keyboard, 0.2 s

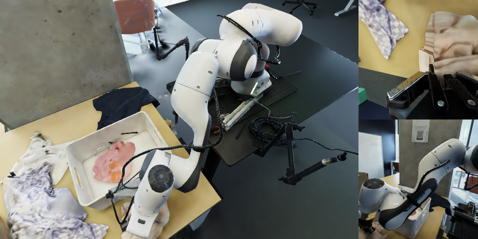R -162 783 93, -34 91 -21, 78 40 49, 9. Camera 868, 0 80 60, 100 0 0

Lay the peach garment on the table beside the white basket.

> f6 x9
